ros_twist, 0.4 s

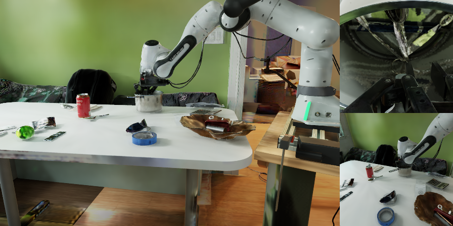R 845 1 79, 38 -29 -88, 64 77 3, 29. Camera -30 1141 352, 51 -83 -25, -85 -52 0

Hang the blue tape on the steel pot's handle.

twist: {linear: {x: -0.050, y: 0.041, z: 0.130}, angular: {x: 0.01, y: 0.00, z: 0.00}}
gripper: {position: 0.028}
